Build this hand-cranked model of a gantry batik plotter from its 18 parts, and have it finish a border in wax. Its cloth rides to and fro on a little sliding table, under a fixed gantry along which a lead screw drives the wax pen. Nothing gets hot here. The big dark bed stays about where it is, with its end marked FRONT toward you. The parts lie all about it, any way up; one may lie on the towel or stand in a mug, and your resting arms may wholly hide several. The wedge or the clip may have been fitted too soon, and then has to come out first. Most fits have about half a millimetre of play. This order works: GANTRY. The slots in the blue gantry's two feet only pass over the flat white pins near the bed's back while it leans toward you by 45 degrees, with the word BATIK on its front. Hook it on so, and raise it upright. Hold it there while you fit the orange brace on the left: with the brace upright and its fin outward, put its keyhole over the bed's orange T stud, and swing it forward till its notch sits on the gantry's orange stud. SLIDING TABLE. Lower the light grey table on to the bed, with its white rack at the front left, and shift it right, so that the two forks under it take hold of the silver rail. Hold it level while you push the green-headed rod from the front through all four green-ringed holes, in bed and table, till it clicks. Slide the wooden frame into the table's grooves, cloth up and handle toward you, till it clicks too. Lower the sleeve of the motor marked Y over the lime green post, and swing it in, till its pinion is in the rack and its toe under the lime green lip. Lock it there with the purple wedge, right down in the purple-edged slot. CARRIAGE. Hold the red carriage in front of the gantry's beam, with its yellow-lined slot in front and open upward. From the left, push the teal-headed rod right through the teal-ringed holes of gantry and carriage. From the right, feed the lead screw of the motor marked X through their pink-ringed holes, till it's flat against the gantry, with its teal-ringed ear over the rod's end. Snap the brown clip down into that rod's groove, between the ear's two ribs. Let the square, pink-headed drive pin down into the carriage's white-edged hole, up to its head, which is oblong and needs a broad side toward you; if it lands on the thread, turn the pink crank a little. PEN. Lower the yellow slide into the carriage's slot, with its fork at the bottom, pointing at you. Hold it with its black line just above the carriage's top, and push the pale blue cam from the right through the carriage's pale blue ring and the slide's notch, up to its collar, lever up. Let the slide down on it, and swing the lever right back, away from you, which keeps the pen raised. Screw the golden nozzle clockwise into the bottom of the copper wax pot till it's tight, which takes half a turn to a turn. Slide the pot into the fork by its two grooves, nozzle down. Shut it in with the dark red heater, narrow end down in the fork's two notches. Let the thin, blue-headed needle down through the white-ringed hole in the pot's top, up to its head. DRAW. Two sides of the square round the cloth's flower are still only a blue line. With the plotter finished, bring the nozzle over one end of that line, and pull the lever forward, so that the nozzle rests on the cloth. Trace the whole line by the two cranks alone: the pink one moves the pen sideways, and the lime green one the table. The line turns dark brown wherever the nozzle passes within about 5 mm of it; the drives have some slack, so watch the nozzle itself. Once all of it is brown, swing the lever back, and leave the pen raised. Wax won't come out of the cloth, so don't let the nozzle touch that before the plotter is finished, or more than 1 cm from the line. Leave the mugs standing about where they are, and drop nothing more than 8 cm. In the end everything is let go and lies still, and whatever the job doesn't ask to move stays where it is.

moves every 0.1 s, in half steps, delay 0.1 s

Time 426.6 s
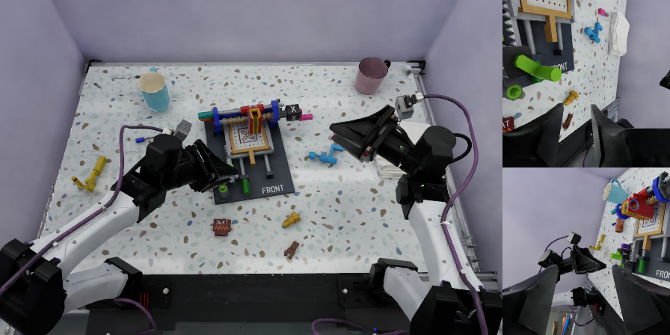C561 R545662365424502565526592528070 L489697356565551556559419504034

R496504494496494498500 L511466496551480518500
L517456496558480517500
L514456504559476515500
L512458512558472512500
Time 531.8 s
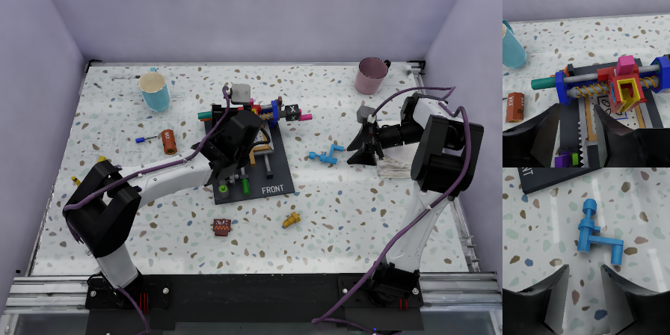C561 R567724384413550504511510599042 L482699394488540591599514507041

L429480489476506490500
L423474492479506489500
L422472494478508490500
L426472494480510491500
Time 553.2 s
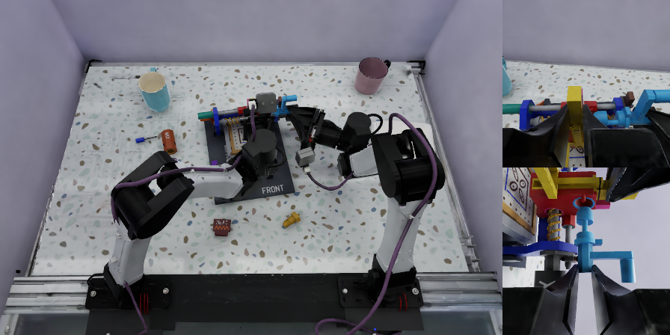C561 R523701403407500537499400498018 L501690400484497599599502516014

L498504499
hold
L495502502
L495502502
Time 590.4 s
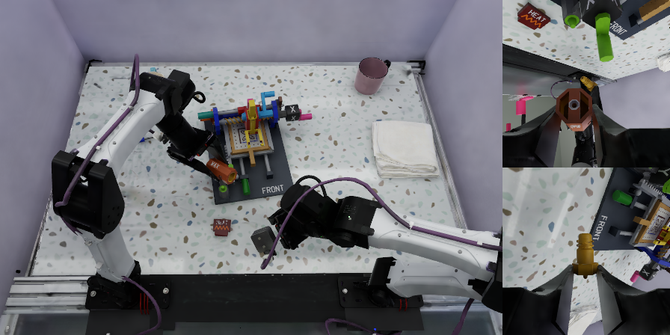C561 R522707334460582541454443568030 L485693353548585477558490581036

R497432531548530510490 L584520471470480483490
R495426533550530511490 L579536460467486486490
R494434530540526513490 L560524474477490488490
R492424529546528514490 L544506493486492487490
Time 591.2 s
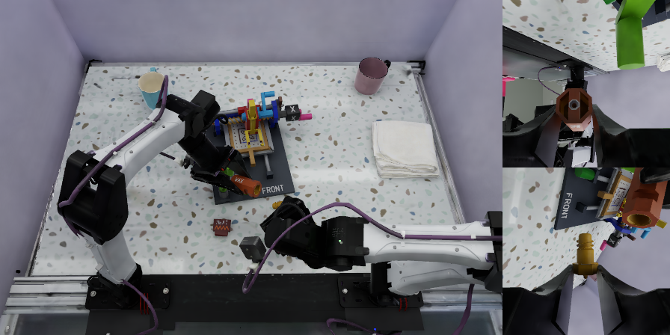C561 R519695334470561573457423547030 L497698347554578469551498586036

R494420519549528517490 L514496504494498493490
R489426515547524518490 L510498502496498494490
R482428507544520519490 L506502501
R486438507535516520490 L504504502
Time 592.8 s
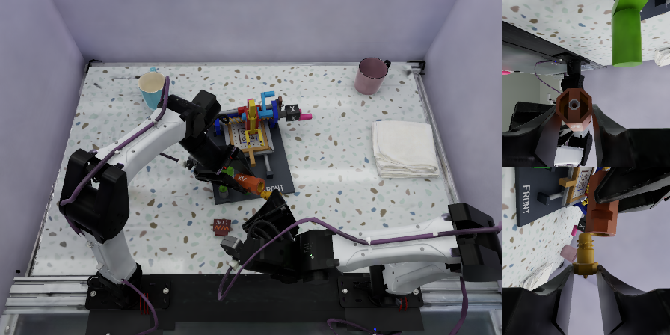C561 R513691337476544586460414532030 L498697347557576468550499587036

R506470511515510511490
R505476509512508507490
R506482507508506506490
R505490504504504502490
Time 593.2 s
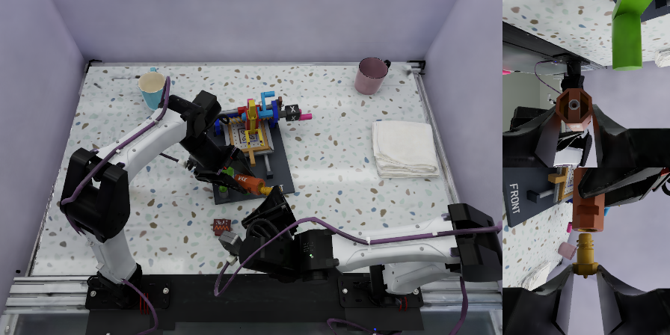C561 R513688338477538590465411529030 L498698347557576468550500587036

R504496502
hold
hold
hold
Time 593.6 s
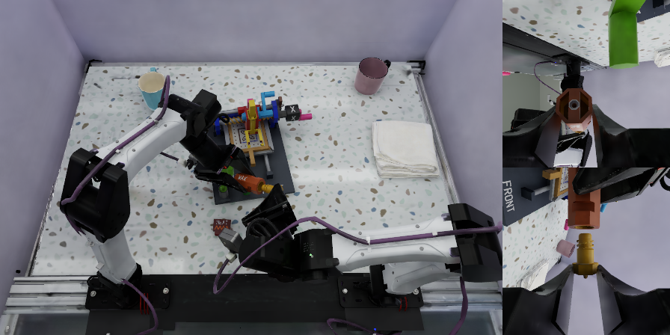C561 R513687338478537590465410528030 L498698348557576469550499587036

hold
hold
hold
hold
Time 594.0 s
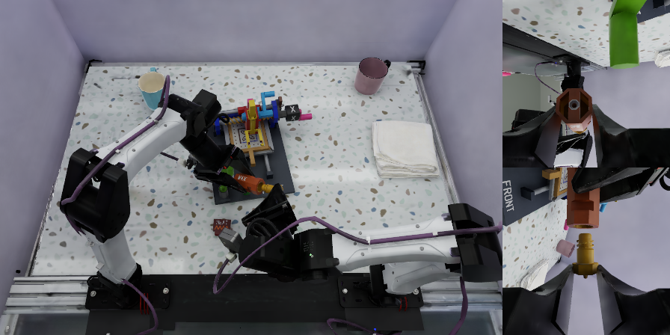C561 R513687338478537590465411528030 L498698348556576468550499587036

hold
hold
hold
hold
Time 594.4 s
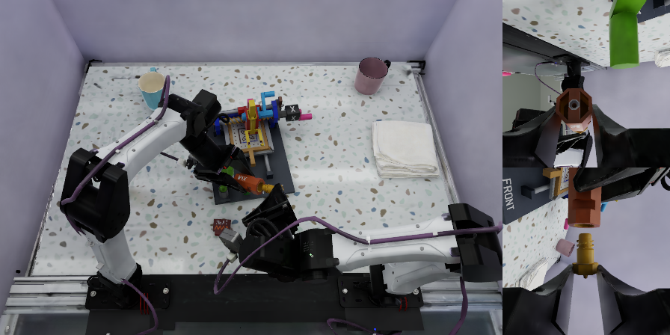C561 R514687338478537590464411528030 L498698348556576468550499587036

R500512500502500501490
R501524503
R496528505
R495530507
R483524508500498500490
R477518507500496500490
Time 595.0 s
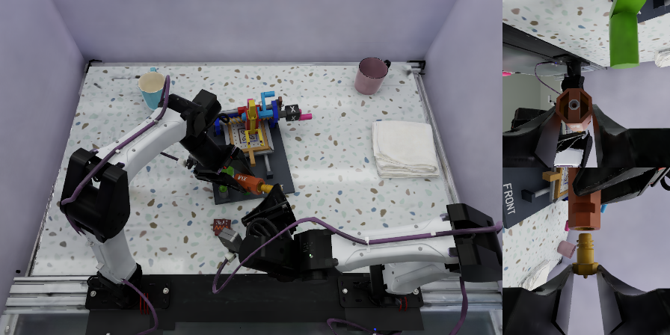C561 R512688339478536591468410528030 L498698348556576468550499587036

R480518506
R478516506
R477516507500496500490
R482516507
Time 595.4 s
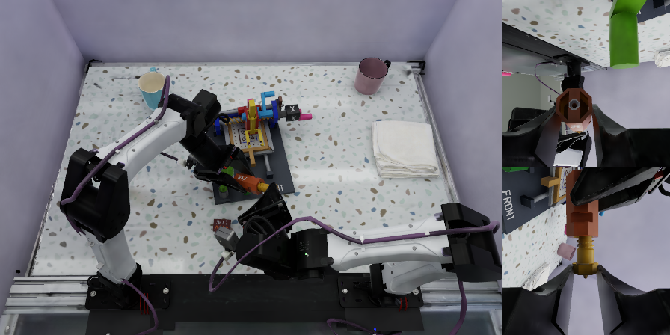C561 R510689340477536591467410528030 L498698348556576469550499587036

R480514506
R480514506
R479516508
R477518507 L502500496
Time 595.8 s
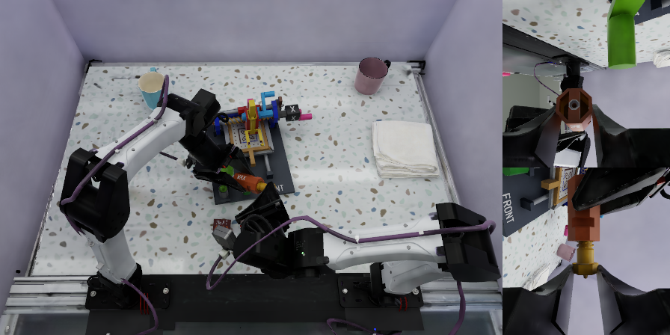C561 R509689341478536591467410527030 L498698348556577469549499587036

R481512505500498500490
R486508503
R490506502
R490506502
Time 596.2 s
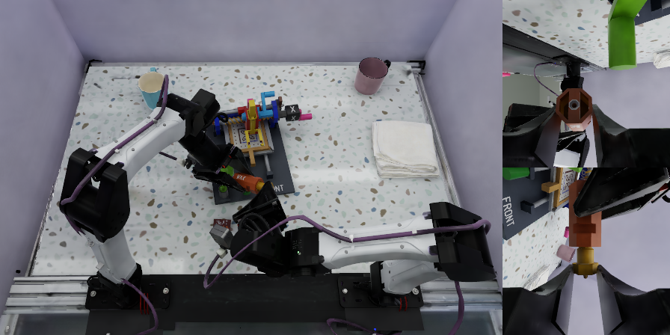C561 R508690342478536591467410527030 L497698348556577469549499587036

R490506502
R490506502
R490506502
R493506501
R494504499
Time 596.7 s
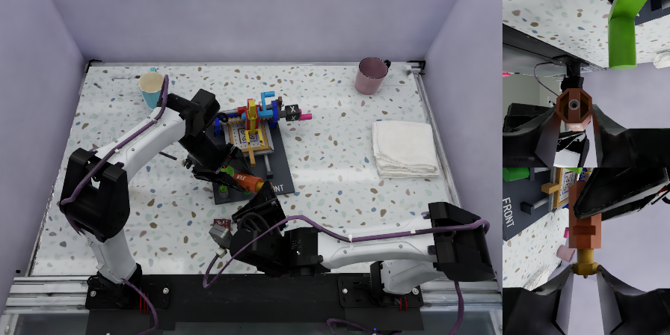C561 R508690342477535591467410527030 L497698348556577469549499587036

R496504498
R498504499
hold
hold
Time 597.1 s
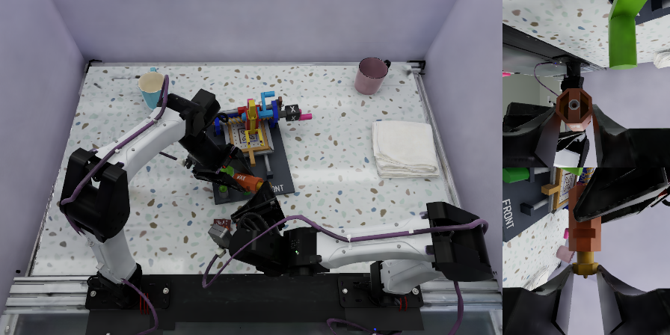C561 R507691342477535591467410527030 L498698348556577469549499587036

hold
hold
R501506498485506509490
R501510498471512516490
R502510496460518522490
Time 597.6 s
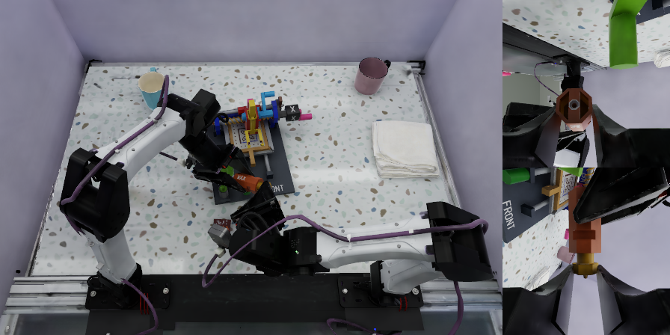C561 R507691342477538590470410531030 L498698348556576468550499587036

R505514493452522525490
R511514490450524524490
R512514488448526525490
R512516488446526524490
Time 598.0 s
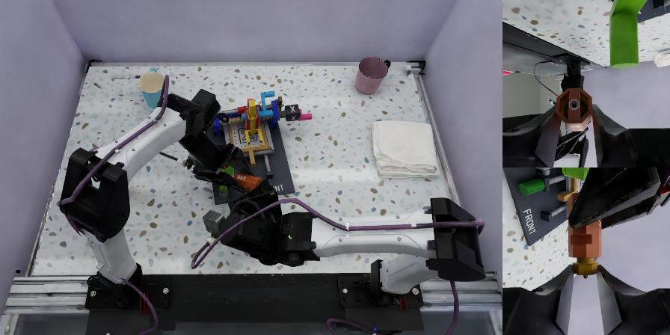C561 R506691342480554582484416552030 L498697348557576468550499587036

R513514486446526524490
R513514484446526524490
R512514481447526523490
R513514480447526523490
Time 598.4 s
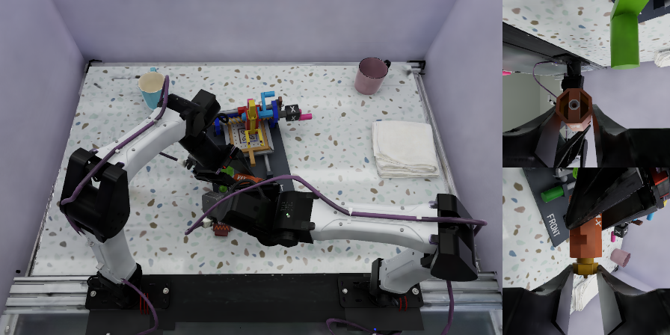C561 R506691342480570569502430571030 L498698348557576468550499587036

R511514479446526520490
R512512477446526520490
R511512474444524519490
R509510474443524521490
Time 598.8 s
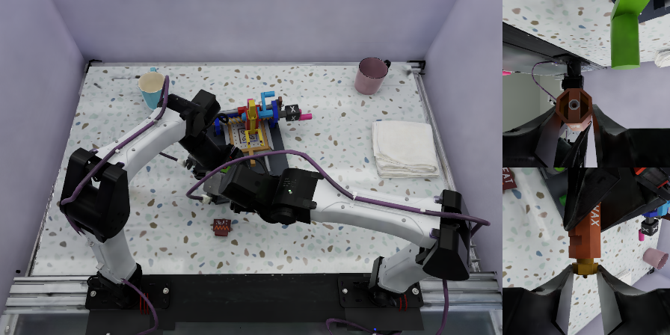C561 R506691342478581554520450584030 L498698348557576468550499587036

R506510470443524521490
R505508469443522521490
R505506469443522521490
R505504469443522521490
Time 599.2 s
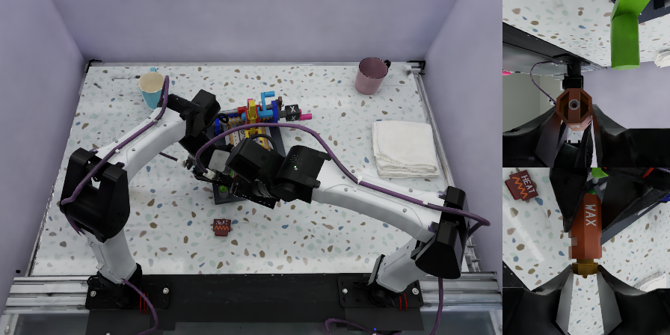C561 R506691342472589537535473590030 L498698348556576468550499587036

R503502469442522523490
R502500470442522523490
R500498470442522523490
R500496470442522523490
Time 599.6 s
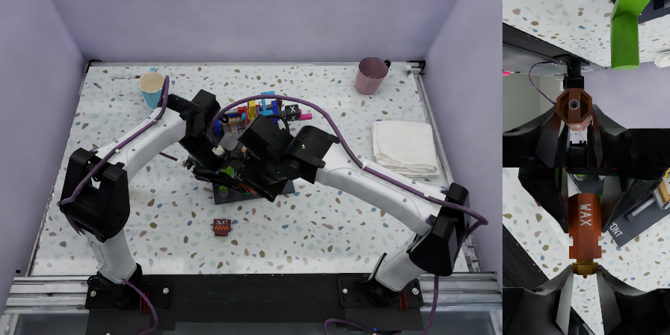C561 R505691342464591520547499588030 L498698348556576468550499587036

R498494469444520524490
R501500468442522523490
R504504467440522522490
R500506470440522522490
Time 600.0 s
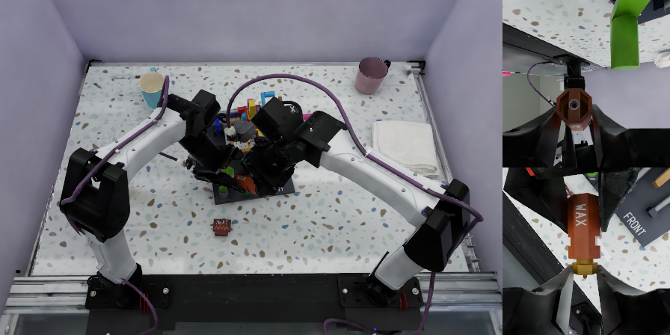C561 R505691342454589505555524580030 L498698348556576468550499587036

R497506472441520525490
R494504473441520525490
R493502475440520526490
R499506478445520522490
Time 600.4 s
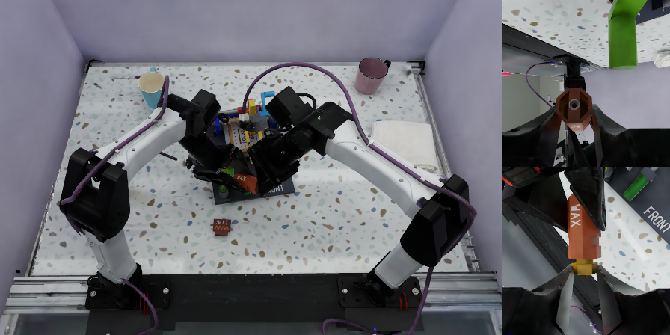C561 R505691343443582491559548565030 L498698348556576469550499587036

R504508480451518518490
R506508481460514511490
R504502486475508507490
R501494494488504503490
